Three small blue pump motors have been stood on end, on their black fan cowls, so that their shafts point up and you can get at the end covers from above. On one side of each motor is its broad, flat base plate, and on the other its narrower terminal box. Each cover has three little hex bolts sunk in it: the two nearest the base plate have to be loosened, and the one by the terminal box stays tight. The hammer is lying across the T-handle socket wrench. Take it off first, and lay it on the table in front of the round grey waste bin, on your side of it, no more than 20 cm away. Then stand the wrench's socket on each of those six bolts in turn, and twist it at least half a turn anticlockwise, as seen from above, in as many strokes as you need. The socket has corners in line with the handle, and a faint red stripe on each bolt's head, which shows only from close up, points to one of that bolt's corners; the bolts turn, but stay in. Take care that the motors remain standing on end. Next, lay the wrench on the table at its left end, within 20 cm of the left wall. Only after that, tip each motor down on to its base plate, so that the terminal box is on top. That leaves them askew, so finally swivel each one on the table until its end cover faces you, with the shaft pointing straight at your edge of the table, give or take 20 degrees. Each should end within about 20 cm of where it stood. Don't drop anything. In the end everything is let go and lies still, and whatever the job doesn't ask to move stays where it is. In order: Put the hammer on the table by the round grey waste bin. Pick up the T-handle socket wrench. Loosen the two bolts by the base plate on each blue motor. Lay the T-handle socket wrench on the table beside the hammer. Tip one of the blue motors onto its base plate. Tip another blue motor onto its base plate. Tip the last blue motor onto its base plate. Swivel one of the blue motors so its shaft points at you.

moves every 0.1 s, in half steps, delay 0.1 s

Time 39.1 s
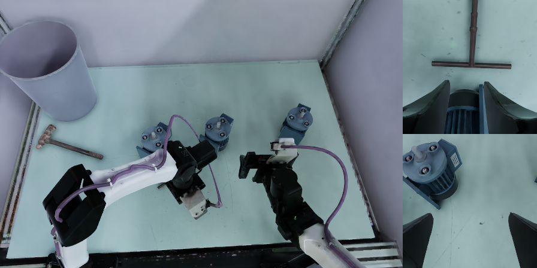C561 R546695340486529595598518509090 L487720327500600503418502443040

L497506490
L497498496
L498496500
L498494502
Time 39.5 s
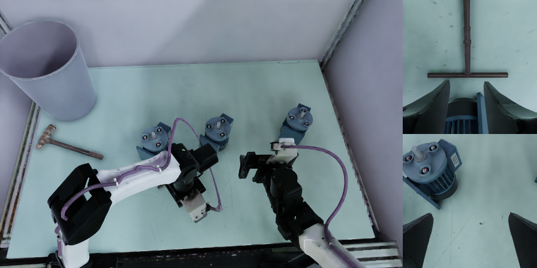C561 R546695340486529595598518509090 L487722326499600501417500444040

L500494502
L500494502
L500494502
L500494502
L500494502
L500494502
L500494502
L500494502
L500496502
L500496502
L500496502
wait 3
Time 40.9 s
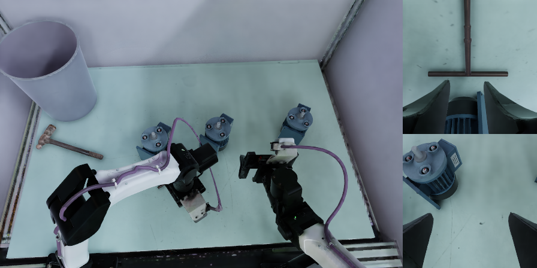C561 R546695340486529595598518509090 L487721326499600502417500444040

hold
L498506502500500500492
L498512502500500500492
L500516500500500500494
L502520500
L504522503
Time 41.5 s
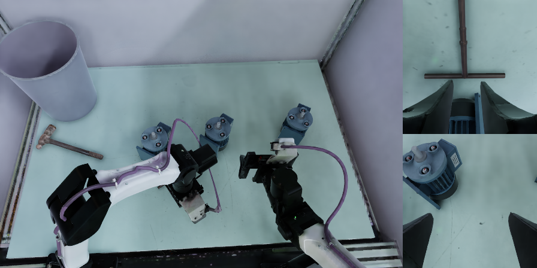C561 R546695340486529595598518509090 L486722325498600501417499444032

L503522504
L505524505
L505526505
L505528505
